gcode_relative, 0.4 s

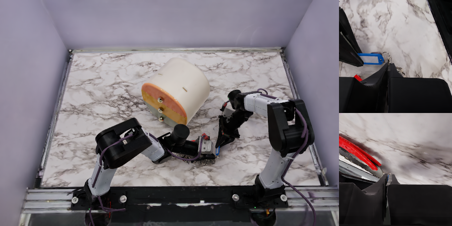R 215 -168 27, -23 47 -85, -17 -88 -44, 4. L 158 -138 43, -13 -96 -24, -99 15 -5, 4. Camera -164 38 965, 49 0 -87, -1 -100 0

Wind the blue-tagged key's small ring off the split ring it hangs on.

T1 G91 G1 X0.0 Y0.1 Z0.0 A-0.2 B0.1 C-0.2 S0.0
T2 G91 G1 X0.1 Y-0.1 Z0.3 A0.0 B0.0 C0.0 S0.8
